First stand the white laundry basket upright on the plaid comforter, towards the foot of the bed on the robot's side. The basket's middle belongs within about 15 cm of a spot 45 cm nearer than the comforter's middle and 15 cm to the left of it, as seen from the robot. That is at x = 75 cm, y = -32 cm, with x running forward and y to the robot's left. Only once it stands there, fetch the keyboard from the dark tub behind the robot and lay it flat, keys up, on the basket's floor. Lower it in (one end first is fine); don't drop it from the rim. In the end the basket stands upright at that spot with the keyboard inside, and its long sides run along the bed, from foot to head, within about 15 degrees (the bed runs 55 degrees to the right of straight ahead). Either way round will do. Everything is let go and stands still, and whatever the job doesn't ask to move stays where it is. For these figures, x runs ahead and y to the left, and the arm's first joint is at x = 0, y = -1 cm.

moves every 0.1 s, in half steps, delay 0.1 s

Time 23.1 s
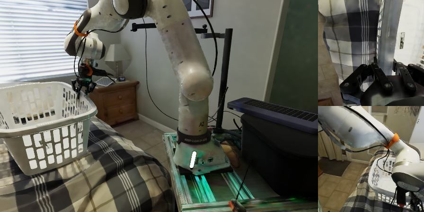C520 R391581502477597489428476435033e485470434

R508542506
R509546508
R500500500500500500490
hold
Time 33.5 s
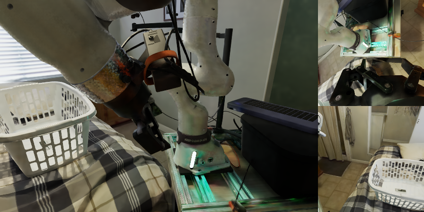C520 R506549345546575548520544412086e525453408

R643500446509452518500e524504465
R682502445509440523500e533504457
R713502455508432528500e541506451
R740504472506424531500e549508447
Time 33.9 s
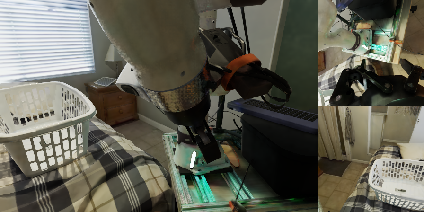C520 R527549340528576559536549420086e529453407

R762504503505420532500e556510448
R777506538500416531500e565512452
R695504533501440521500e546510460
R697502563496438520500e551512467
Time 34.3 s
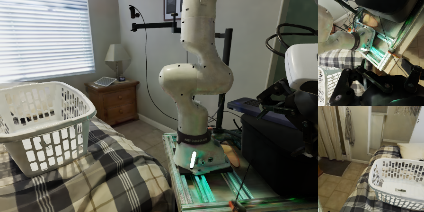C520 R567549343489577563556557439086e538454404

R701500598495434519500e559512476
R728500651492422519500e571514483
R676500626494440516500e558514486
R666498660490436515500e564514498
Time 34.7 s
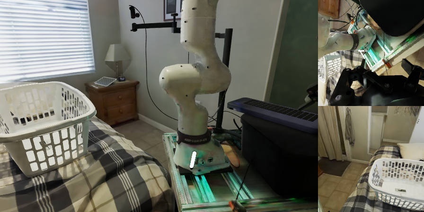C520 R597550360463578550568560457086e545455404

R647496686490436512500e566514508
R641496722490430512500e570516516
R621494747488428511500e571516524
R591494748488432508500e565516528
